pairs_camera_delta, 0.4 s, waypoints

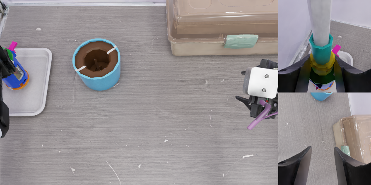R 205 -13 576, -72 -19 67, 17 -98 -9, 45. L -396 -109 812, -27 -80 53, 96 -27 9, 42. Camera 856, -4 -42 -90

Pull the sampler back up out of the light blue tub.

R: grip=+1 | L: position x=-1 y=+7 z=+5 rotation rx=+1.2 ry=+0.0 rz=-0.6 grip=-14
